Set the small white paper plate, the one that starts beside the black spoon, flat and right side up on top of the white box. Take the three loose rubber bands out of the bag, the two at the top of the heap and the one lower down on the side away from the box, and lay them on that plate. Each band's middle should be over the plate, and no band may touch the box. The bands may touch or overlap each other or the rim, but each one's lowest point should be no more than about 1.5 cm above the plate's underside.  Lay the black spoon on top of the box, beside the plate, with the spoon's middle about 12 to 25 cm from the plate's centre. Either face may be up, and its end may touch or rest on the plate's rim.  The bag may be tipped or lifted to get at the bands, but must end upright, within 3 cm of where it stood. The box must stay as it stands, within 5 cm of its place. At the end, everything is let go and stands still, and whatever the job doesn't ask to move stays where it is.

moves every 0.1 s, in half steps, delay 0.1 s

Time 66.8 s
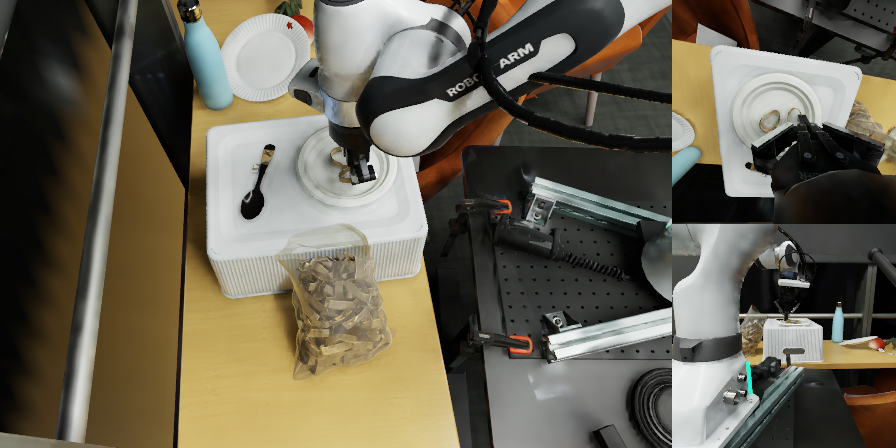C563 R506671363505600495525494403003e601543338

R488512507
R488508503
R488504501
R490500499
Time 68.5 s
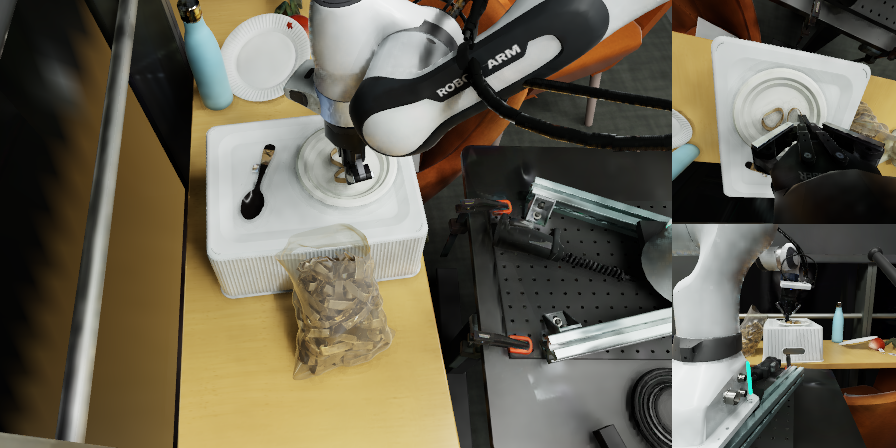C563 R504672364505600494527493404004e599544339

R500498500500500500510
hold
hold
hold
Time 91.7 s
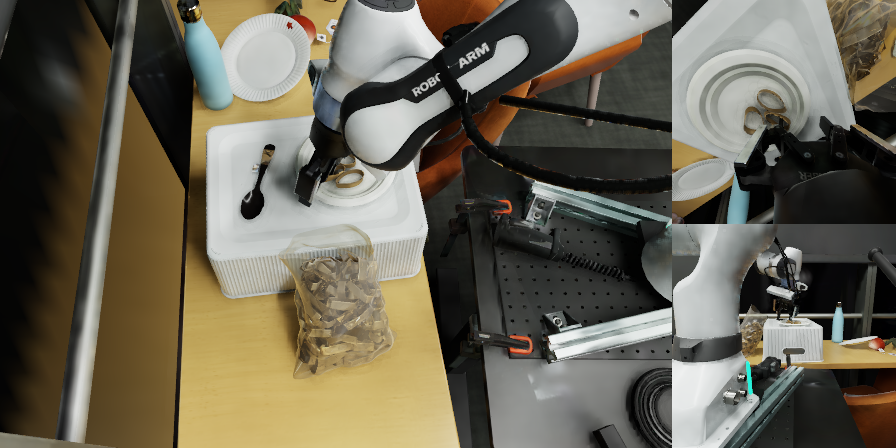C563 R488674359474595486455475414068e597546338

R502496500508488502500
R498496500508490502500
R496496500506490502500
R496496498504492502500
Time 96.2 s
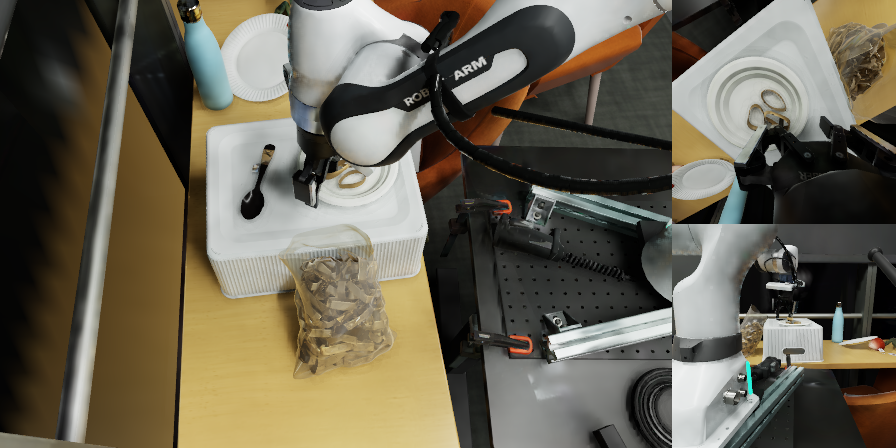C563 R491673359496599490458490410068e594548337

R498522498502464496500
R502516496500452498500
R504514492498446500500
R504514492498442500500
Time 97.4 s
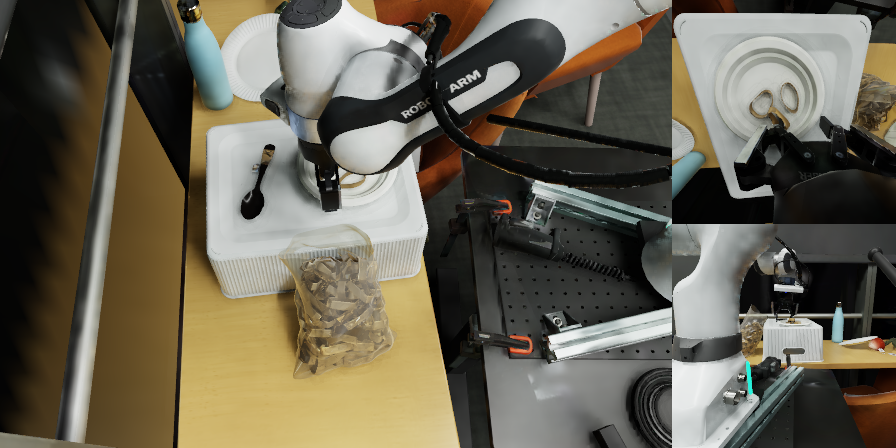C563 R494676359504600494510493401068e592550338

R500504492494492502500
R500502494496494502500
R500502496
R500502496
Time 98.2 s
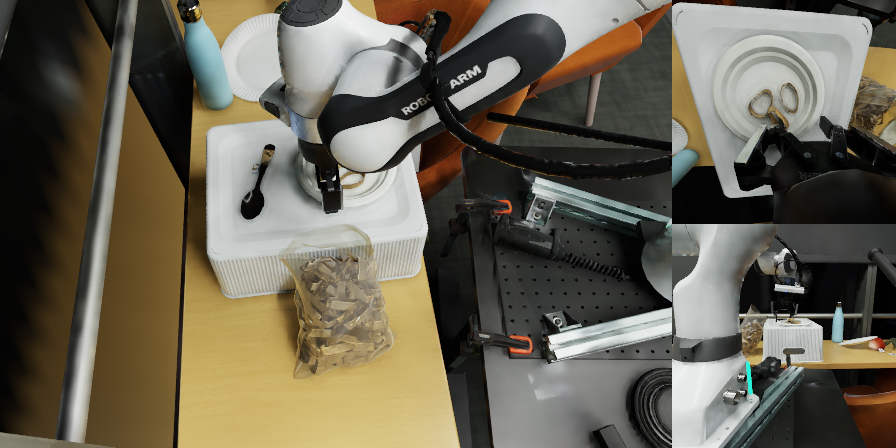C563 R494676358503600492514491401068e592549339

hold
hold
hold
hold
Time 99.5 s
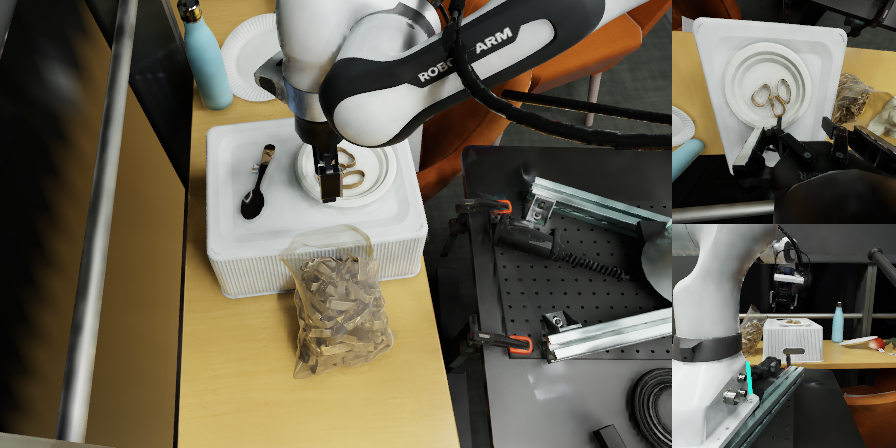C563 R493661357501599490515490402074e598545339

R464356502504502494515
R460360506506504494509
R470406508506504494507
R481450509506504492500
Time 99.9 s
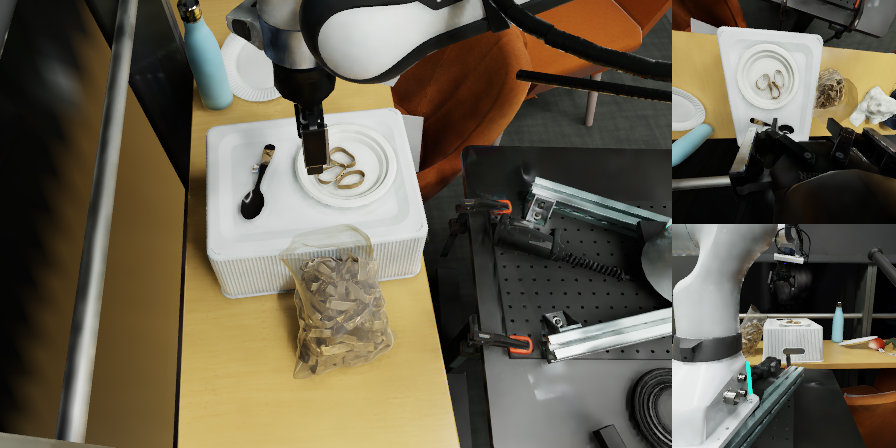C563 R489641355501599488515488402088e602542339

R491488510506504492500
R495504510508504492500
R495508512508504492500
R495508510506504492500
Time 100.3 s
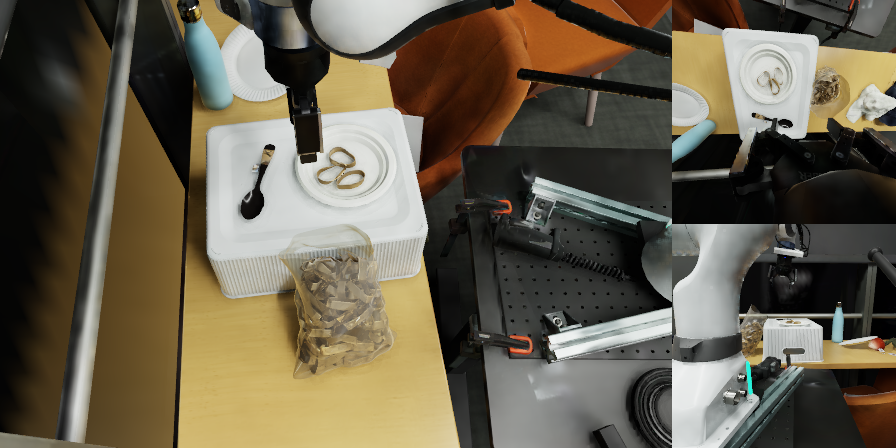C563 R487634355501599489515489402089e602542339

R492506506506502494500
R492504504
R492502502
hold
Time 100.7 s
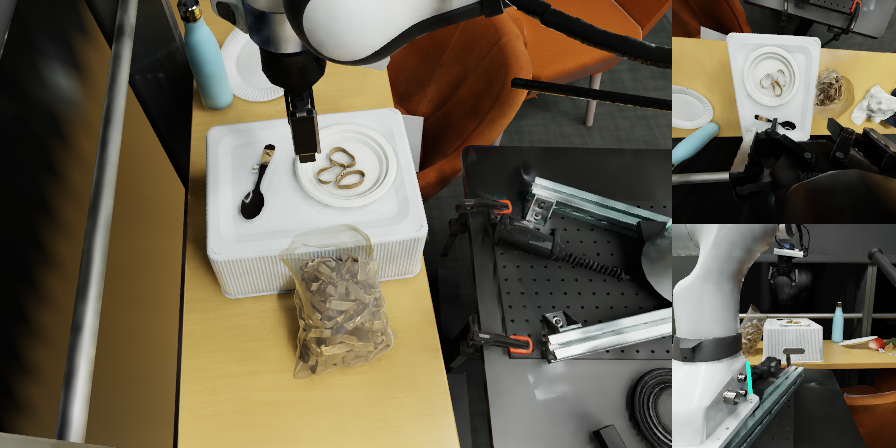C563 R487635356503600491514491401089e600543339

hold
R502496502
R504498502
hold
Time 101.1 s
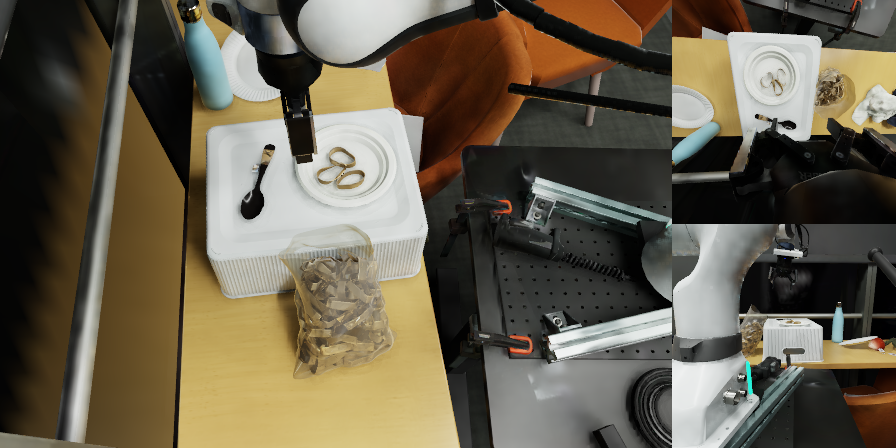C563 R486635356503600492513492401089e599544338

hold
R504500498
R504500498
R504500498
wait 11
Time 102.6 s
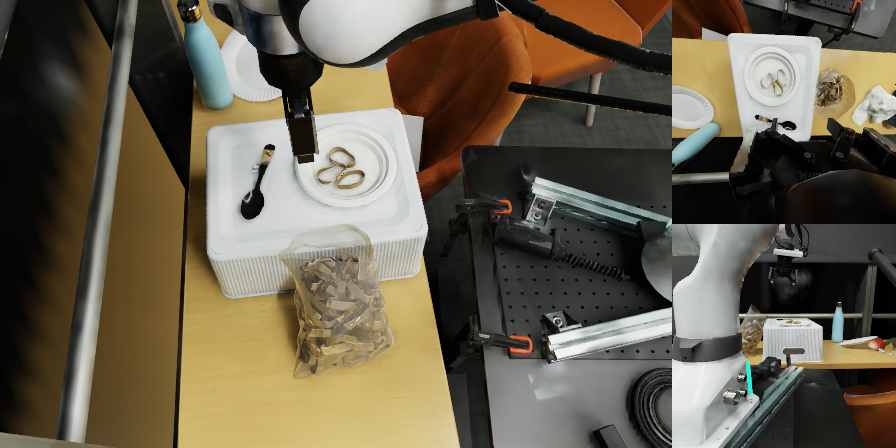C563 R486635356504600492513492401089e599544338

hold
hold
hold
hold
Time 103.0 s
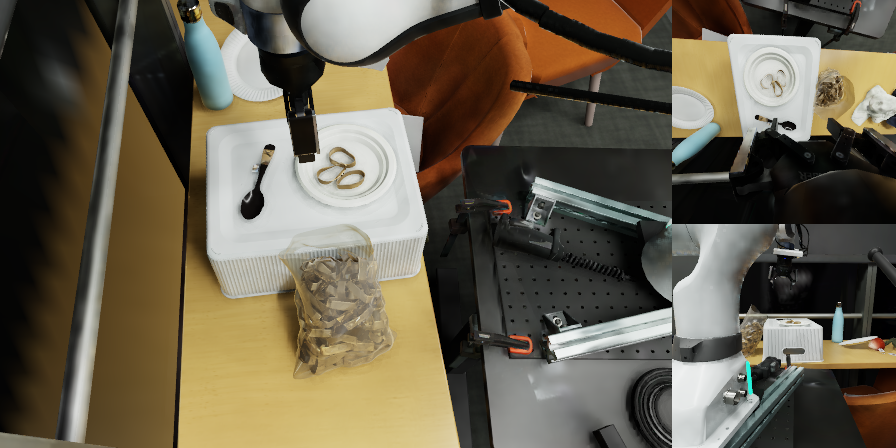C563 R487635356504600492513491401089e600543338

hold
hold
hold
hold
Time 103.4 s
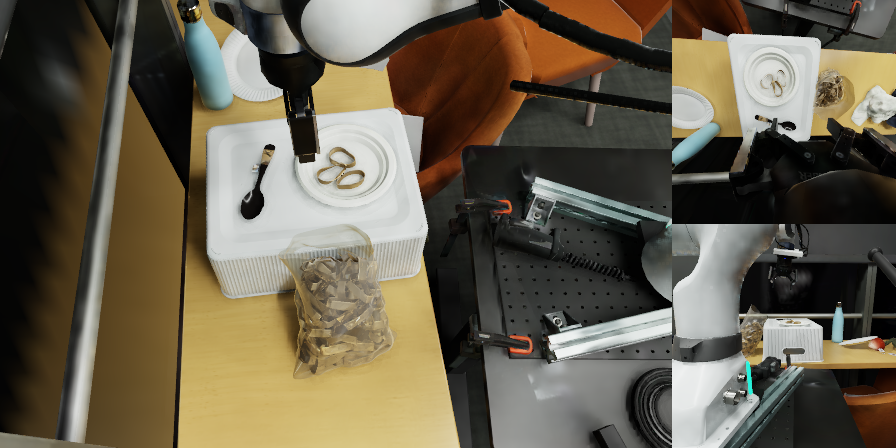C563 R487635356504600492514491401089e600543338

hold
hold
hold
hold
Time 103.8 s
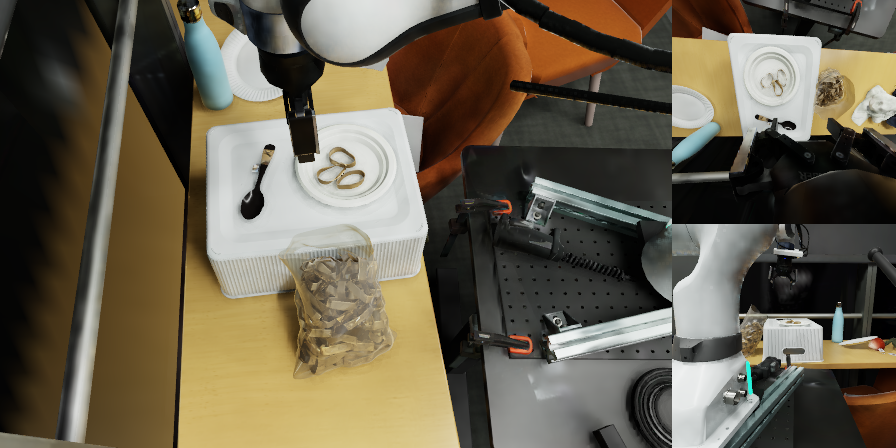C563 R487635356503600492514492401089e600543338

hold
hold
hold
hold
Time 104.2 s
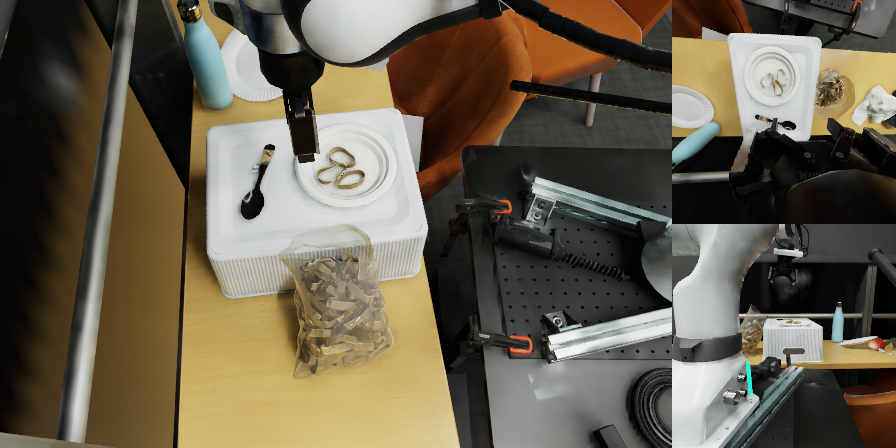C563 R487635356503600492514492401089e600543338

done
